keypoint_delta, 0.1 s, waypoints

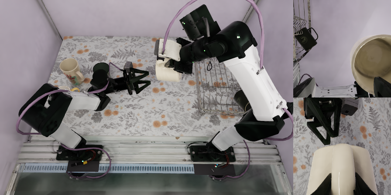R 81 475 414, -49 79 38, 10 -38 92, 16. L 8 606 442, 97 -12 19, -13 -99 4, 61. Camera 846, 1 87 50, 100 -1 0

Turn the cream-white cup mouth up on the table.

R501492497496489521493499492 L502491500497491492501499496
